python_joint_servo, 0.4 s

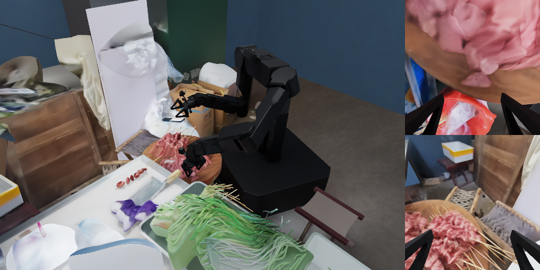R joints 1 5 -2 -113 -6 0 43, 445 -233 206, 94 1 -35, 1 -100 0, 99. L joints 66 -33 -101 74 69 -14 -55, 468 165 62, 5 -10 -99, -89 -46 0, 75. Camera 843 1303 1116, -29 -77 -56, -94 35 0
right.servo_j([0.016, 0.094, -0.032, -1.977, -0.110, 0.003, 0.751])
right.gripper.move(0.099)
left.servo_j([1.152, -0.573, -1.767, 1.283, 1.196, -0.238, -0.955])
left.gripper.move(0.075)

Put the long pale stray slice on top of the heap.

left.servo_j([1.143, -0.574, -1.783, 1.279, 1.177, -0.249, -0.934])
left.gripper.move(0.076)
